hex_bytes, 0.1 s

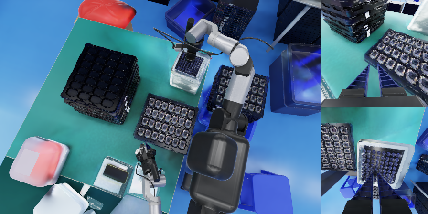R 171 1093 628, -10 99 -3, 26 5 97, 14. L -125 1276 125, -27 54 80, 95 0 32, 26. Camera 1381, -1 96 28, 100 1 0

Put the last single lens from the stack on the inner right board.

89E79E81E8168317BFEF97C97AF75F81E7F77EFC0C
